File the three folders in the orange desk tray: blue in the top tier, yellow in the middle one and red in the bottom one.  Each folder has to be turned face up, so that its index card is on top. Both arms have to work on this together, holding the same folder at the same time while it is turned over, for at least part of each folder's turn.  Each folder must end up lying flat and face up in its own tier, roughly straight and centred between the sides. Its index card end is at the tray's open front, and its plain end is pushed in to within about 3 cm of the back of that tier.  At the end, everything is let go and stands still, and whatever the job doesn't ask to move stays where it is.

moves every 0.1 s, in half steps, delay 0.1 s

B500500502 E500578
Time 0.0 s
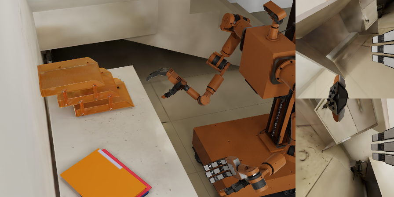C537 R521883772444578471539493408114e633846797 L592897574419527449447503585121e684844585 E500528

R502500494 L505504503 E500578
R502502494 L505506503 E500531
R502502494 L503504503
R502500492
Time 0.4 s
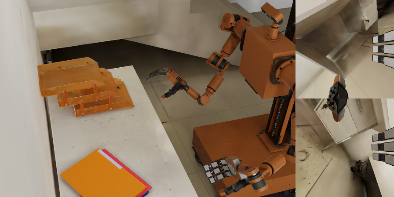C537 R521883772444578471539493408114e633845798 L592897574419527449447502585121e683843584 E500542

R502500494
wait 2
R501486498e500486500 L500486500e500486500
R500472500e500472500 L500472500e500472500
R500466500e500466500 L500466500e500466500
R500466500e500466500 L500466500e500466500
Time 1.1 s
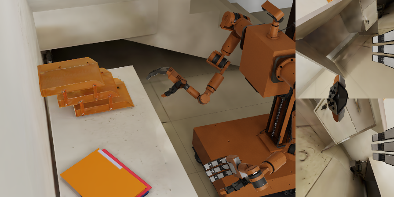C537 R521879772444578470539493408114e633842797 L592893574419527449447503585121e684841585 E500542

R500464500e500466500 L500464500e500466500
R500464500e500464500 L500464500e500464500
R500466500e500464500 L500466500e500464500
R500466500e500466500 L500466500e500466500
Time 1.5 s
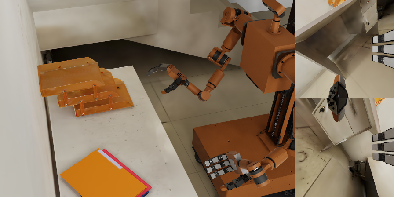C537 R521872772444578470539493408114e633835797 L592886574419527449447503585121e684834585 E500542

R500466500e500466500 L500466500e500466500
R500466500e500466500 L500466500e500466500
R500466500e500466500 L500464500e500466500
R500464500e500464500 L500464500e500464500
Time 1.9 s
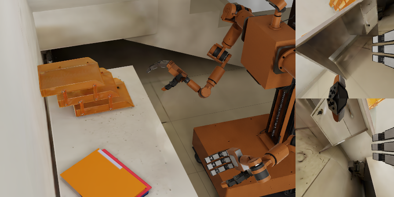C537 R521865772444578470539493408114e633829797 L592880574419527449447503585121e684827585 E500542

R501470498e500470500 L500472500e500470500
R500484500e500484500 L500486500e500484500
Re497492495 Le500492500
Re499496498 Le500496500
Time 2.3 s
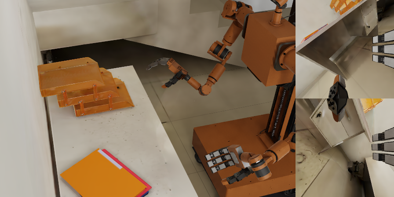C537 R521861771444577470539492408114e633824797 L592875574419527449447503585121e684822584 E500542

Re500500500 Le500500500
Re500500500 Le500500500
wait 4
R502492499500504500500 L493482496499504504493
R507482496500510500500 L486468492496508507493
R518466488501516498500 L472440482492516514500
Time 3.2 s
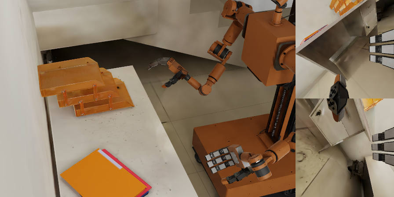C537 R521860772444578472537493407114e634824797 L592873574417526450449503586114e683822583 E500542

R525454484499522496500 L461416475490522520500
R536440483496528493500 L453392473485528525500
R542430484495534488500 L452378470482534528500
R540426488495530482500 L453372473479538532500
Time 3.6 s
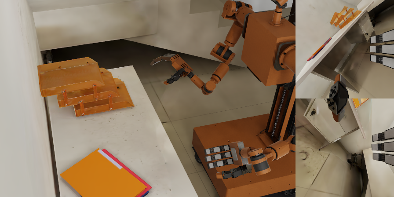C537 R527849769444581483518492402114e639824792 L583854569407507465465504594115e678818574 E500542

R539426492496524478500 L456368478477538531500
R526426497502512476500 L462366486475540533500
R510424494507500473500 L463364490474542534500e473444416
R490430489514486477500 L466366495470542535500e475434415
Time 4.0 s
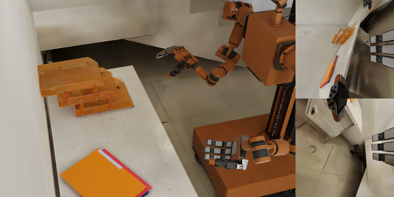C537 R534833767458590492501491400114e646824787 L574825565402479496493516598115e671809559 E500542

R476434487519476482500 L467366499465544536500
R469444485526472488500 L464374505463544538500
R465454482529468493500 L459380507462544541500
R464462480528468495500 L448396509458542540500
